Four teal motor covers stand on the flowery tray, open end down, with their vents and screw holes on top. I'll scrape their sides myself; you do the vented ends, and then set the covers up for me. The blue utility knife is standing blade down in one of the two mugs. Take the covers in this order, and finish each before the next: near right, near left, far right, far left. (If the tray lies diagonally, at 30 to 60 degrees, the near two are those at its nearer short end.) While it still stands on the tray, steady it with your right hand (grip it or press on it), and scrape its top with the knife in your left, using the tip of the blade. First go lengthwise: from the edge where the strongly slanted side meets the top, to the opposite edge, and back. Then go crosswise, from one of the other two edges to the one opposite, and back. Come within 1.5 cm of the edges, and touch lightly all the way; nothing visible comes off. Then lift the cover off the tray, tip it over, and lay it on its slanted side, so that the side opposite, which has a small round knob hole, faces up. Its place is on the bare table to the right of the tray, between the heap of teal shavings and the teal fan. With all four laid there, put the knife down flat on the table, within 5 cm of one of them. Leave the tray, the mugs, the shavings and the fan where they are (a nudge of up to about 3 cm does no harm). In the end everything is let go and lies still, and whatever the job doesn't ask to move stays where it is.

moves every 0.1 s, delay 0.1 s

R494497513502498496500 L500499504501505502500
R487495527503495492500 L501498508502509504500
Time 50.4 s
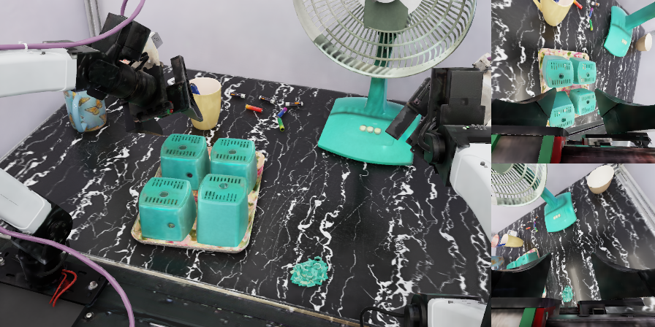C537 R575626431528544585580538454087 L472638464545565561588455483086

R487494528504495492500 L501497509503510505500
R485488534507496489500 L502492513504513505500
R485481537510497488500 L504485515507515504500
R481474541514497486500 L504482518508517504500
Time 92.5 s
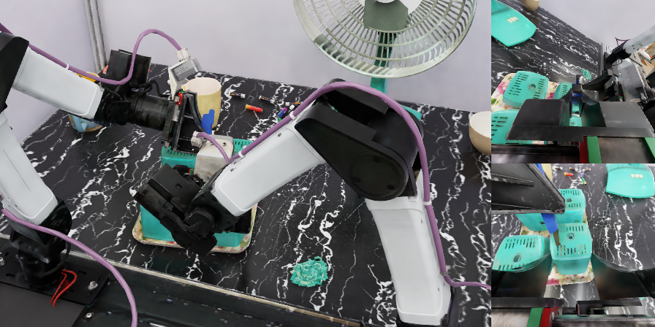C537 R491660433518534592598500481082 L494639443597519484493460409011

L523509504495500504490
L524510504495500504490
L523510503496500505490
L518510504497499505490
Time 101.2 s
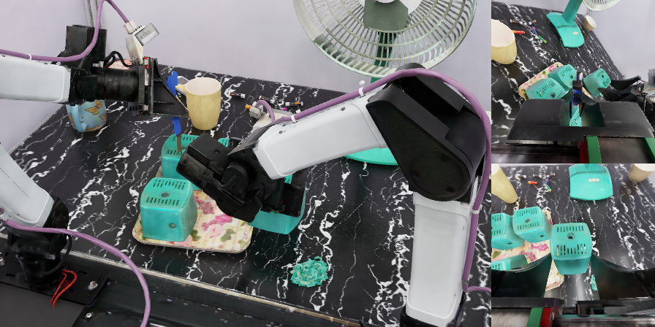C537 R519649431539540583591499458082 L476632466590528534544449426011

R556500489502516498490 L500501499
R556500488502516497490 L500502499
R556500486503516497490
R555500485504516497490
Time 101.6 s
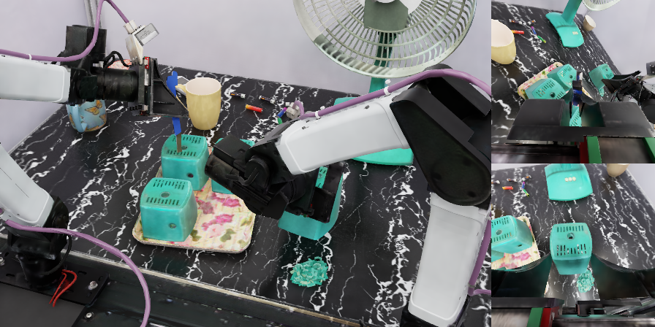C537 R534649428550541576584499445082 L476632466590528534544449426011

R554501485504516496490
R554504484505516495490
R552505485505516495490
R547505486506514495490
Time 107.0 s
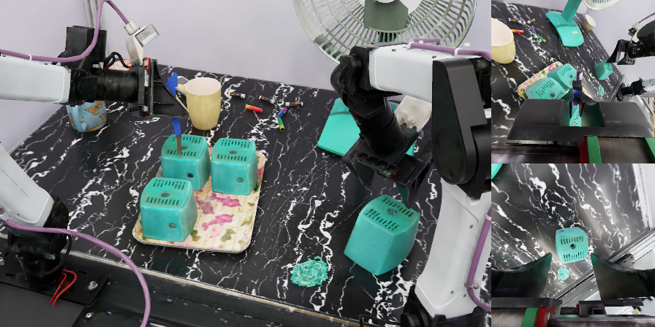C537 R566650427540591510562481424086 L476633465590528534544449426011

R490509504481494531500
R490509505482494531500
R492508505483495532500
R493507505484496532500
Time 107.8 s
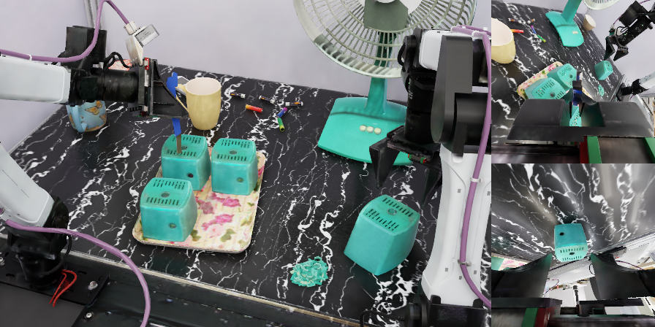C537 R573655431499598483568488428086 L476633465590528534544449426011

R491500501493499522500
R493500504494500521500
R494502505494501520500
R495502503494503518500
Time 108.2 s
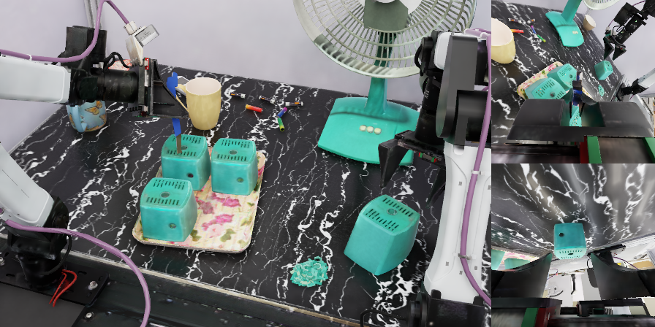C537 R575656432486596476570492430086 L476633465590528534544449426011

R493500503495503517500
R493500504496503517500
R494500503496503517500
R492499503497503514500
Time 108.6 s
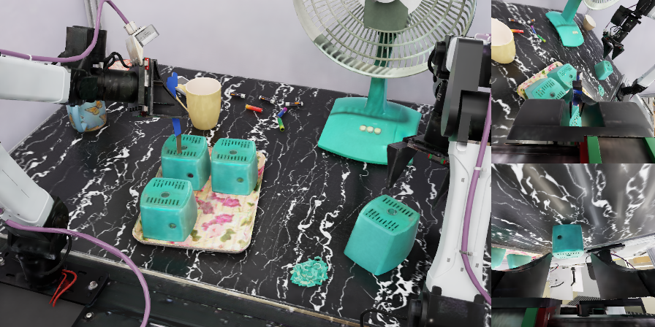C537 R577657432479594473570495429086 L476633465590528534544449426011

R490498503498503512500
R487497503499502510500
R486497504499502509500
R487498504499502509500
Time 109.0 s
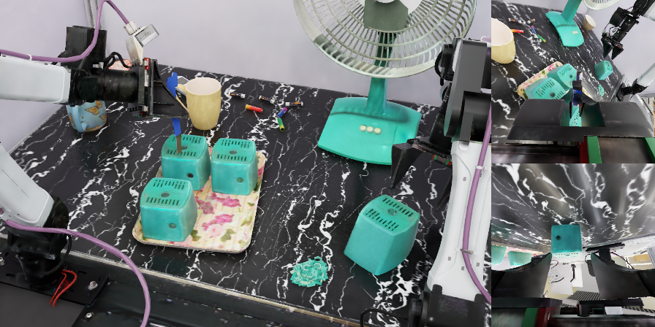C537 R577657432476593471570496429086 L476633465590528534544449426011

R487498504499503508500
R489499504500502508500
R491498502500502506500
R494498502500501504500
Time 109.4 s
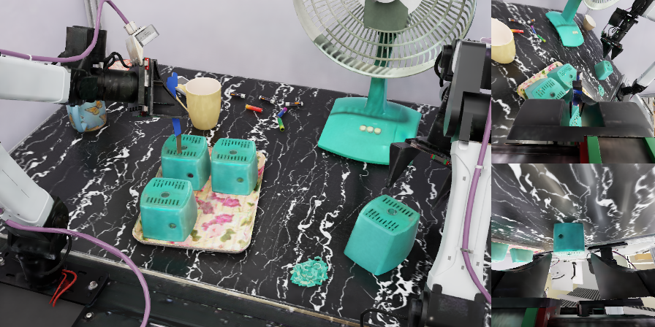C537 R575657432471591471569499428086 L476633465590528534544449426011

R496498502
hold
hold
hold
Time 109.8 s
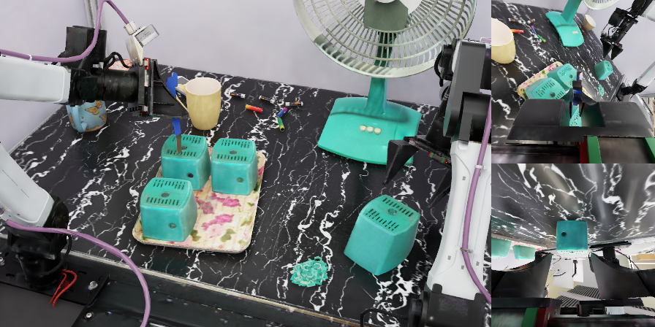C537 R574656433468590471569501427086 L476633465590528534544449426011

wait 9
R497504496
R493506492
R493506492
R493508494
R495506500505500498500
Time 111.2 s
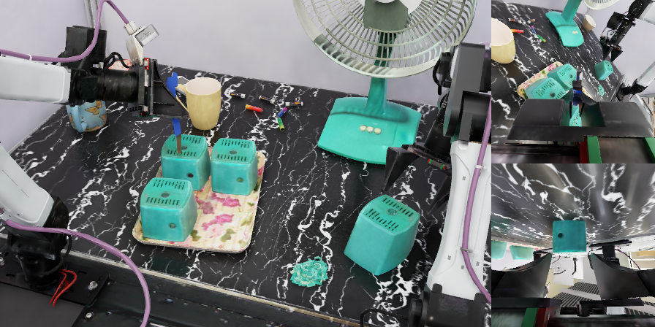C537 R573659430467589467569498427086 L476633465590528534544449426011

R495506501505500498500
R495503501505500498500
R496502503506500498500
R496502502506500498500
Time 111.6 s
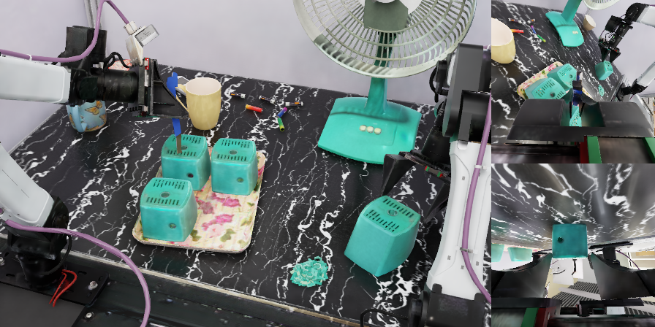C537 R572662429467588467569499428086 L476633465590528534544449426011

R495503501505500498500
R495503501505500498500
R496500502505501498500
R497498503505501498500
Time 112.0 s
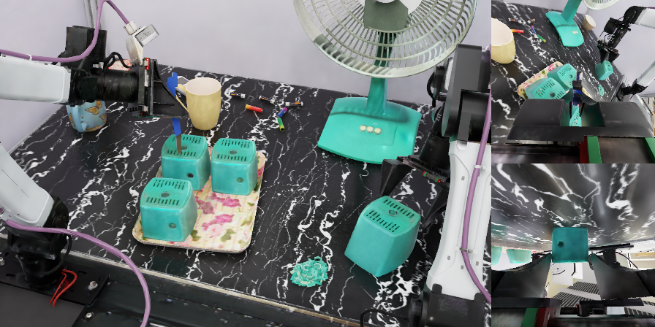C537 R572664428467588467569499428086 L476633465590528534544449426011

R498495503505501498500
R498494503505501498500
R498494503505501498500
R498494503505501498500
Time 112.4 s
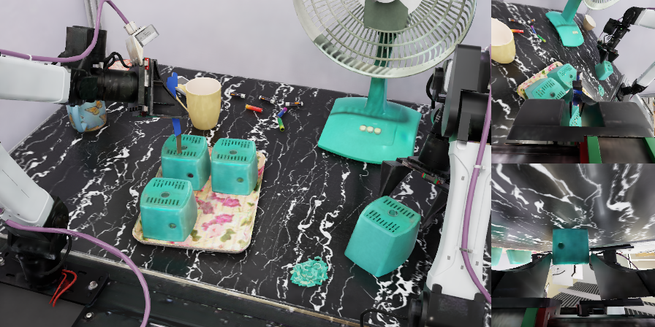C537 R572664429468589467569499428086 L476633465590528534544449426011

R498494502504501498500
R498497502503500499500
hold
R500503500
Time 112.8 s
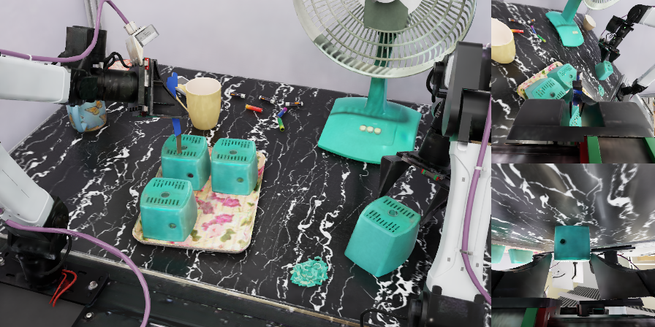C537 R571662429469591472569501428086 L476633465590528534544449426011

R500503499
hold
hold
R500501500499500500460
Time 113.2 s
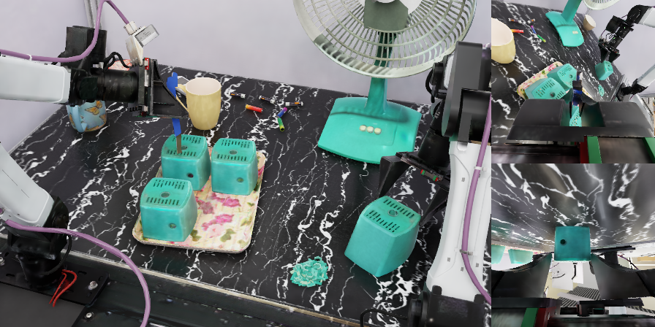C537 R571663429469591472569501428083 L476633465590528534544449426011

R500501500499500500460
R500501500499500500460
R500501500499500500460
R500501500499500500460
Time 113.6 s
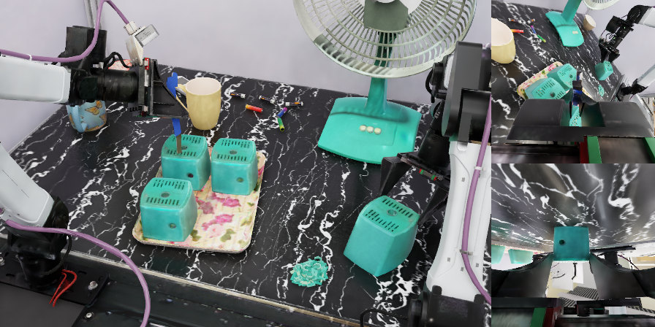C537 R571663429469591472569501427080 L476633465590528534544449426011

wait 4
R500491500501500498490
R500481500503500497490
R499470501506499493490
R499459500509498491490
R496454500512495486490
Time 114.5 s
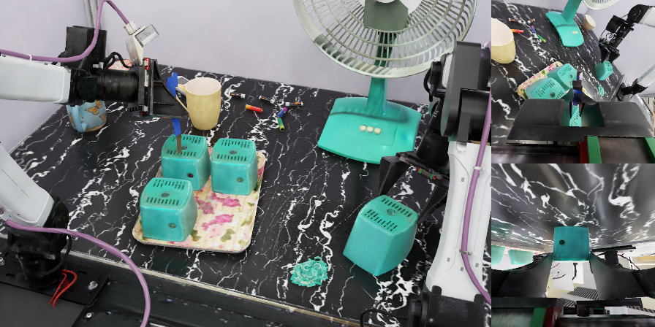C537 R570659430474593474570500428080 L476633465590528534544449426011

R493453500514493484490
R490460499515491482490
R490467500516490481490
R492473500517491480490
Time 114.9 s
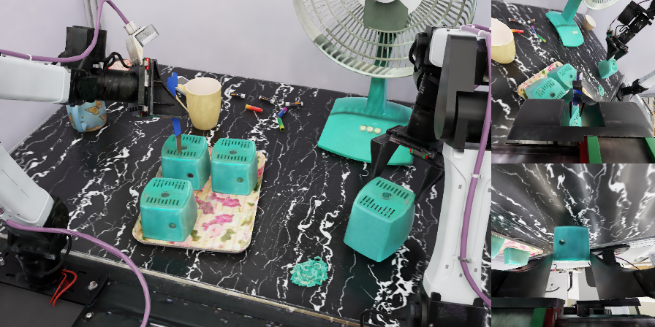C537 R566649430488598484576499435080 L476633465590528534544449426011

R494477502518491480490
R496481505520491480490
R497482510522492481490
R497483513524492481490
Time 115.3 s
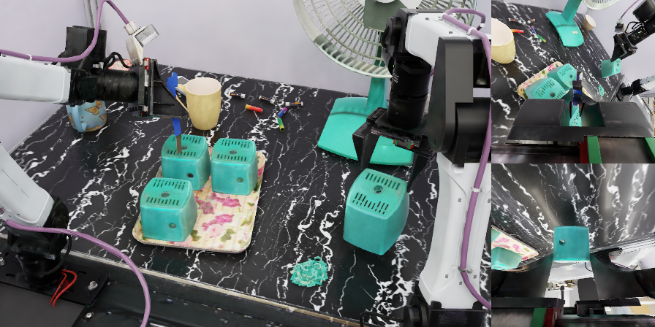C537 R561643429507600500584494446080 L476633465590528534544449426011

R498482516526492482490
R498482520528492483490
R497482523529493483490
R496482528530493484490
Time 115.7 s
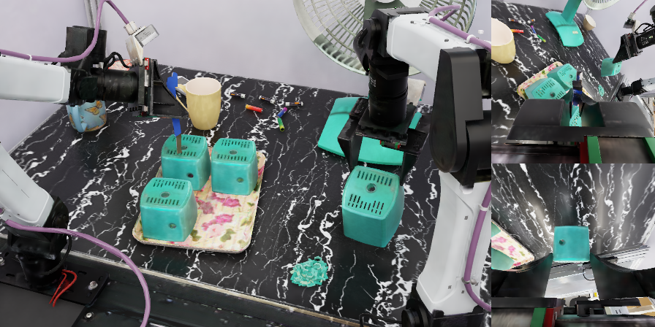C537 R558641430518597518588492453080 L476633465590528534544449426011

R495481531531494485490
R494481534532494486490
R493480536533495487490
R491479539535495488490
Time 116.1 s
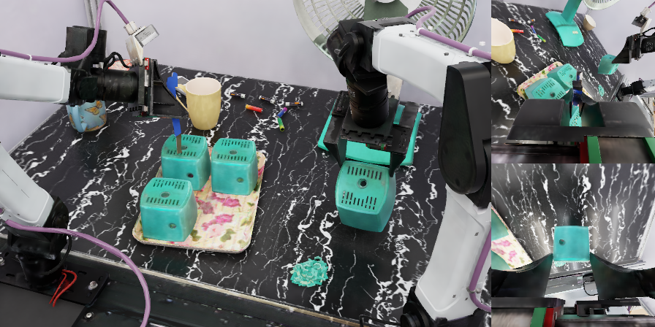C537 R553639435526587542592491461080 L476633465590528534544449426011

R489478541535495488490
R488478542536495489490
R486476543536496490490
R486476542536497491490
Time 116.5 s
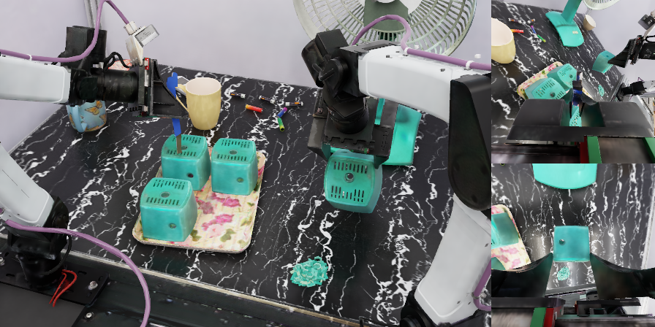C537 R548640441529575560594490467080 L476633465590528534544449426011

R485474541535498493490
R485473539535500494490
R486473537534501495490
R487475534532502496490
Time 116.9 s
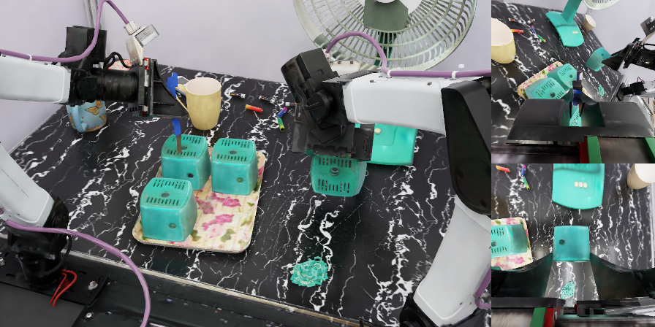C537 R542641448529558576595491471080 L476633465590528534544449426011

R488479531530502496490
R489484527528503497490
R490487524526504497490
R491487521525504498490
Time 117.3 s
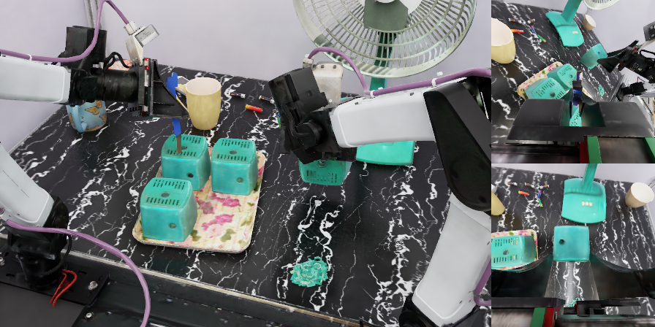C537 R537643453529542586596491472080 L476633465590528534544449426011

R492486519525505499490
R495486516524505500490
R496487513523506500490
R498488510522506501490
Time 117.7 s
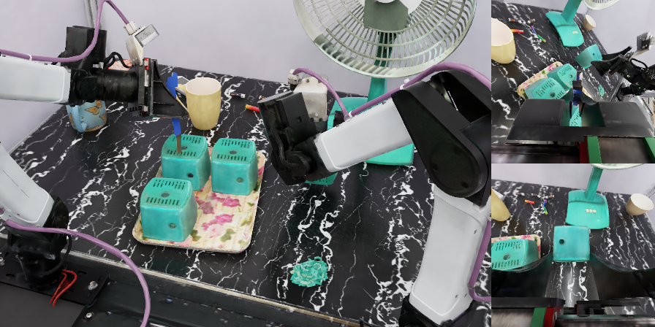C537 R533646456530530590595491471080 L476633465590528534544449426011

R499489508522506502490
R501491505521506502490
R503492504520507503490
R505494506518506503490
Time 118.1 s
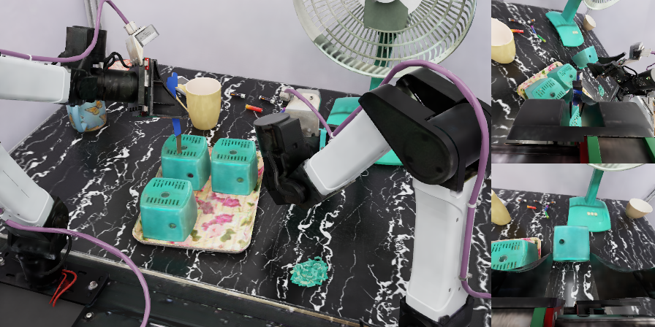C537 R532651457532519593595491469080 L476633465590528534544449426011

R507495507516506504490
R508495508514505505490
R508491506512505505490
R508490505510504504490
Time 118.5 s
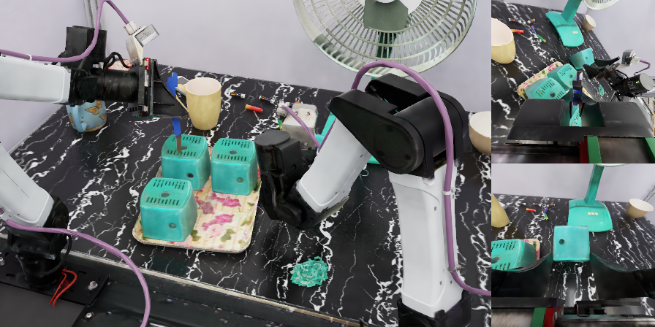C537 R532655458533513593594494467080 L476633465590528534544449426011

R508492504509504504490
R509494504508504503490
R509496504507503503490
R510498504506503502490
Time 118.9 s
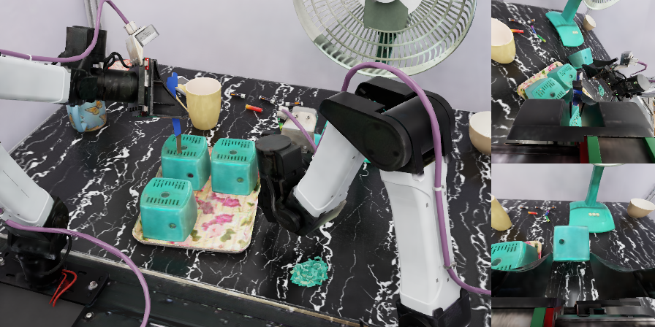C537 R531656459534510594594497467080 L476633465590528534544449426011

R511500504505503502490
R511499503504503501490
R510498502503503501490
R509497501502502500490
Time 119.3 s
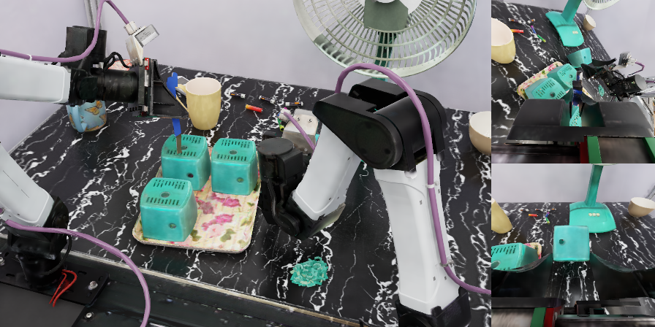C537 R532656460534509594594499466080 L476633465590528534544449426011

R509497501502502500490
R509497501502502500490
R509497501502502500490
R508497501
R505497500
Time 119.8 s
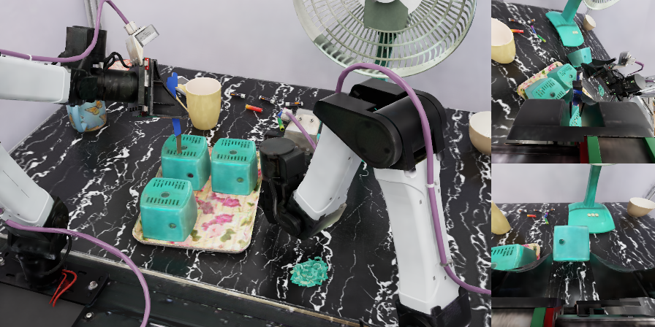C537 R534656460536508593593499464080 L476633465590528534544449426011

R502497500
R500497500
R499497500
R499497501
